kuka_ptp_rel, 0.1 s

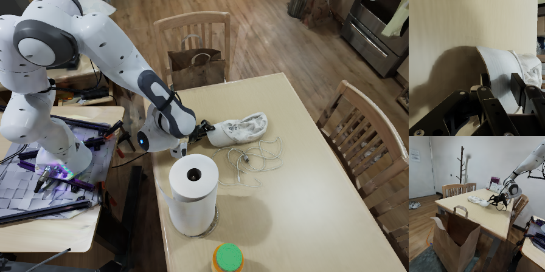R joints 5 22 -2 -137 132 138 -57, 569 108 56, 66 52 -54, 54 17 82, 30. Camera 551 -534 938, -1 57 -82, 100 0 -1

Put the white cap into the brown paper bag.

PTP_REL {A1 0.02, A2 0.03, A3 0.02, A4 0.07, A5 -0.06, A6 0.09, A7 0.09}
GRIP(0.2)
